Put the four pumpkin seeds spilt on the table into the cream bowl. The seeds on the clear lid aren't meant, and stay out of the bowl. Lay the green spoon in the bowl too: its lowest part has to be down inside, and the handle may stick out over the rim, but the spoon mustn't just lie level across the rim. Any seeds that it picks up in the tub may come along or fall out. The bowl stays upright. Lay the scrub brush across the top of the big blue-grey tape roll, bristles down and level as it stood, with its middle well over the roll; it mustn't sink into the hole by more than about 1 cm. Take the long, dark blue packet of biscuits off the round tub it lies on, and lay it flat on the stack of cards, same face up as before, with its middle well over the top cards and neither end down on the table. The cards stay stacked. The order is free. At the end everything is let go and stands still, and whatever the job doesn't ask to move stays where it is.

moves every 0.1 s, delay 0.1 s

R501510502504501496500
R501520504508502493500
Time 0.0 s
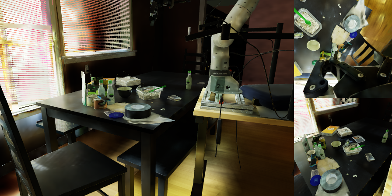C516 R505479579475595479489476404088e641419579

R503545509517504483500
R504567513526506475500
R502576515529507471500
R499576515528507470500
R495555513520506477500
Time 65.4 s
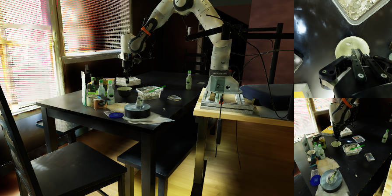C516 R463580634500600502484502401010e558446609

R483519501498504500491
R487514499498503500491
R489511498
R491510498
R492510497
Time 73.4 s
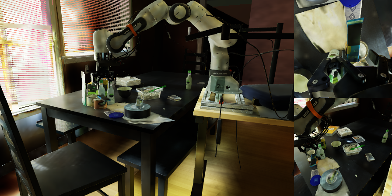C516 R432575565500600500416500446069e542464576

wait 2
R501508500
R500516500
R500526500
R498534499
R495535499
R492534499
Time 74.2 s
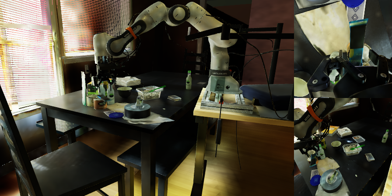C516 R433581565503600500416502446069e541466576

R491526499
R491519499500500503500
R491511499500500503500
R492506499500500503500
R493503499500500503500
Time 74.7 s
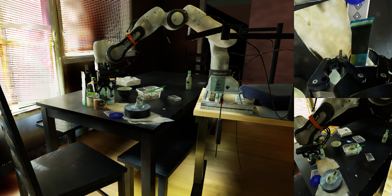C516 R433589565503600500416503446069e539472576

R493502499499500503500
R493502499
R494502499
R494502499
R496503500
R498502500
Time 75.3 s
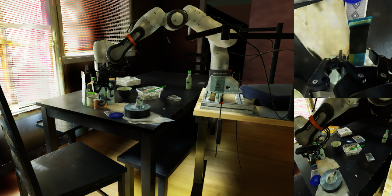C516 R432589565501600500416501446069e539472576

hold
hold
hold
R501499500500500500460
R501499500500500500460
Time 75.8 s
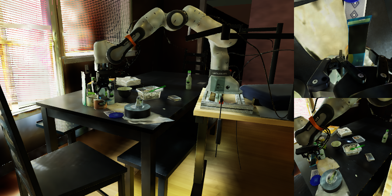C516 R431590565500600500416500446067e539473576

R501499500500500500460
R501499500500500500460
R501500500500500500460
R502500501500500499460
R502500501500500499460
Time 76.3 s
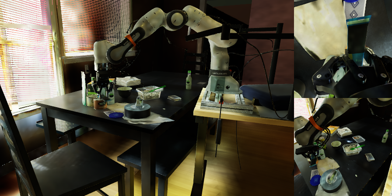C516 R431590565500600500416500446042e539473576

R502500500500500499460
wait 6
R501491500
R501482500
R501457500
R500433500
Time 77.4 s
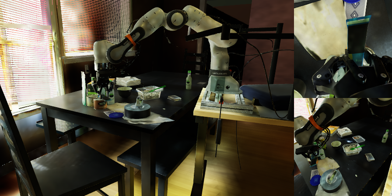C516 R431589565501600500416501446042e539471576

R500420500
R502416500
R518431507
R533448514
R559467525
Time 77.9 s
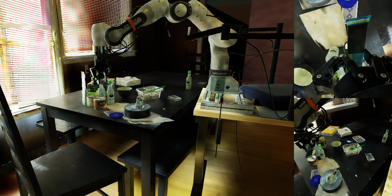C516 R431564565500600500415500447042e545459577

R578478534
R591485539
R598487541
R602490540499498503490
R603491538499498503490
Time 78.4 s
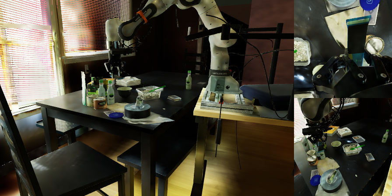C516 R454559578503600500415503448042e559440581

R602494537500498503490
R600495536500498504490
R596498535500498504490
R594500536500498504490
R592502536500498505490
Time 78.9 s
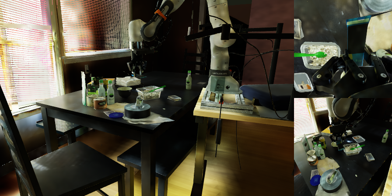C516 R488560593505600500415504448042e581424585

R589504536500497505490
R588508536501497505490
R586510536501497505490
R583515536502496505490
R581519535502496505490
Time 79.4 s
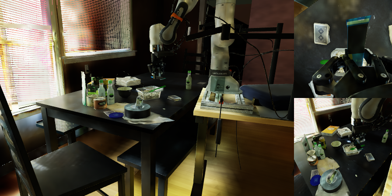C516 R521566608504600498414503449042e598418589

R575529533502496505490
R570537531502496504490
R548546522502496504490
R529554514502496503490
R510547508502496502490
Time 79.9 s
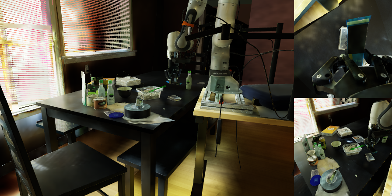C516 R548578619501600498414500450042e603417593

R501540505502496500490
R496529504502496500490
R491519505502496501490
R490510506502497502490
R490505506502497502490
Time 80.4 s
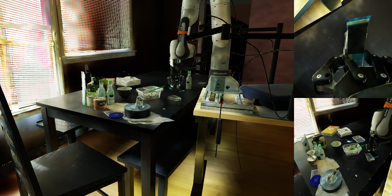C516 R552589619502600498414501448042e588422597

R490503505502497502490
R491502505501497502490
R491502504501498502490
R493502503
R496502502
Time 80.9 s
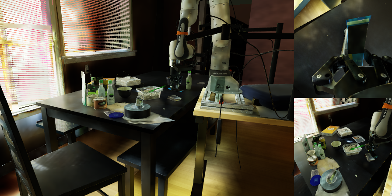C516 R550590620501600499415501447042e586423598

R498502501
hold
hold
hold
hold
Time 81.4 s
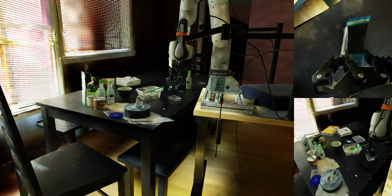C516 R550591620501600500415500447042e584424599

R500507500
R500516500
R500525500
R501531500
R501528500
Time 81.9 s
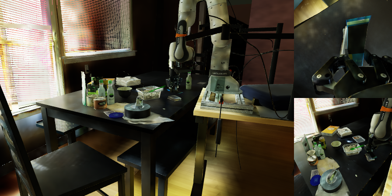C516 R549594620500600500415500447042e581426601

R500523500
R499515501
R498509501
R498504501
R499502501
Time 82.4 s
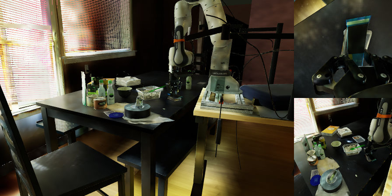C516 R550601620501600499415500447042e574432606

R500500500501499501524
R500500500501499501524
R501500500500499500524
R502500499500500500517
R501499499500500500508
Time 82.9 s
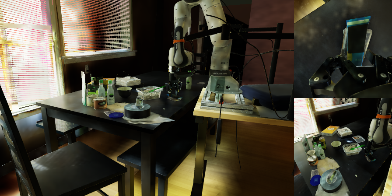C516 R549601621500600500416500446062e573432607

hold
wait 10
R500491500
R500484500
R497472491
R495462483
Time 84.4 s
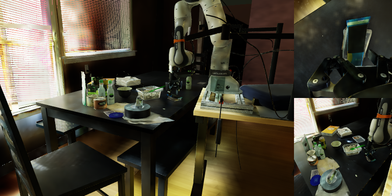C516 R549600621500600500416500446066e574431605

R487460460499499499460
R480461440499499499460
R475469423499499500461
R474476415499500500471
R475485415499500499481
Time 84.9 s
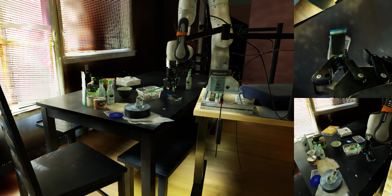C516 R542589605499600501418500443039e583423590

R476491419499500498491
R474498423
R471502425499500498500
R472509435
R475517442500501497500
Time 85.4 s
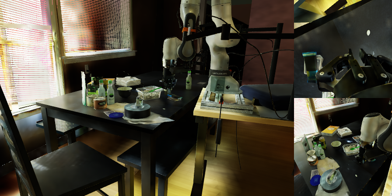C516 R533586574497600500420498440024e585422577

R482521461501502496500
R487522475501502496500
R492520487501502496500
R494516493501502497500
R495511495500502498500
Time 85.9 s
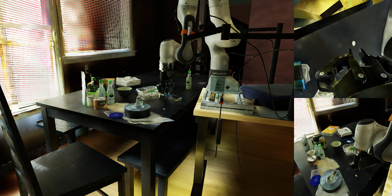C516 R528590562499600500421499439024e580425570

R495508496500503498500
R495505496
R495505496
R496505496
R497505497
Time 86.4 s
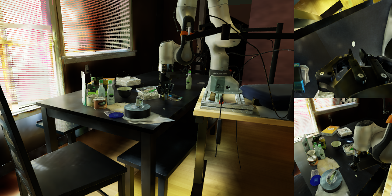C516 R527591562499600500420499440024e578427569

R499504497
R500502498
hold
hold
hold
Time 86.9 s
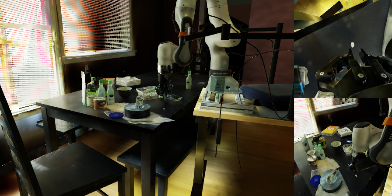C516 R527593561501600500419500441024e576428569

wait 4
R501498501
R500498501
R500498501
R501506501
R502513501
R503523500
R502531500
R499536502
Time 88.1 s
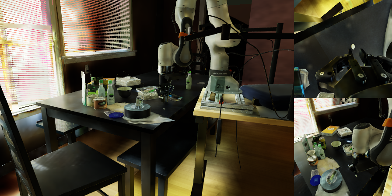C516 R528594560501600500419501442024e574429568

R496537503
R494532503
R493526502
R493519502499498502500
R493515501499498502500
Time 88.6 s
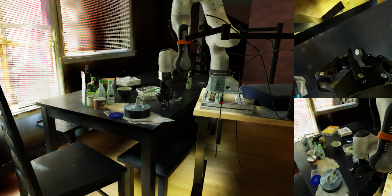C516 R529603560502600501418502443024e566435566

R494511501499498502500
R494508501499497502500
R494507501499497502500
R494506501499498502500
R495506502499498502500
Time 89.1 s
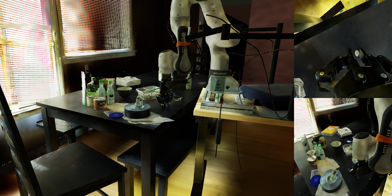C516 R529605560502600501418502442024e564437566

R495506502
R496506502
R497505502
R498503500
hold
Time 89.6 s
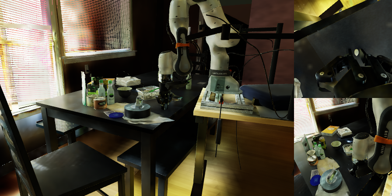C516 R528606561500600500419500441024e562438567

R500500499500500500476
R500499499500500500476
R500499500500500500478
R501499500500500500488
R501499500500500500491
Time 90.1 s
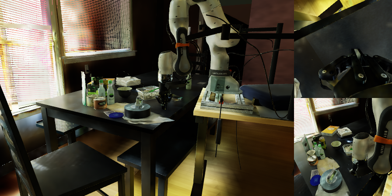C516 R527606561500600500419500441010e563438567

R501499500500500500491
R501499500500500500491
hold
R501490500
R501481500
R490463511501497500491
R480445523501495500491
R466439539500491499491
R457438548499487499491
R451447557499484498491
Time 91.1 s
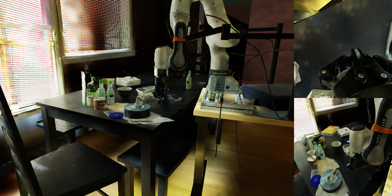C516 R519596568499600500422499437010e568433570

R449458563500482498491
R447469566501480498491
R445476566501479497491
R444483565501478497491
R441488565502478497491
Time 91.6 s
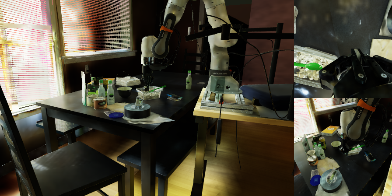C516 R497583592497600499439498421010e571429582

R439495565502478497491
R438499564502478497491
R436502564501480497491
R435504565502481496491
R440507560502484496491
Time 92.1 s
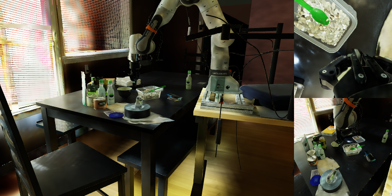C516 R475580617497600499461498408010e562438592

R445510555502487497491
R459510539502491497491
R472509526502493497491
R484505513502495497491
R491500506502497497491
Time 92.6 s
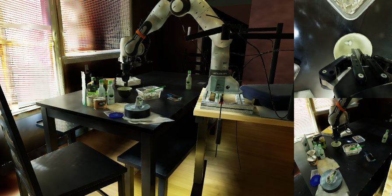C516 R459585633498600498473497404010e552451601

R496495503502498497491
R499491503502498497491
R501490504502499497491
R502489504502499497491
R502490504502499497491
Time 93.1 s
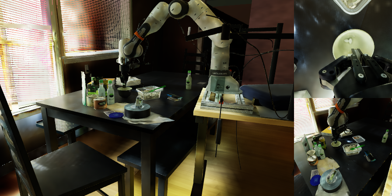C516 R457587634498600498474497403010e550454601

R502491504502499498491
R502492502
R502495501
R503496500
R503496499
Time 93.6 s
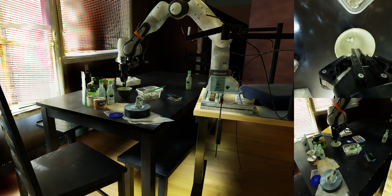C516 R457586635500600499476499403010e550454601

R503497499
R503498499
R503499499
R503500499
R503500499
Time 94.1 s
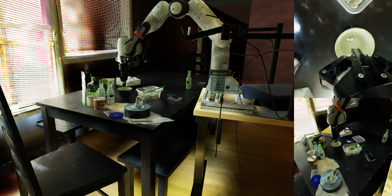C516 R457585635500600500475500403010e550453601

R503500499
hold
hold
hold
hold
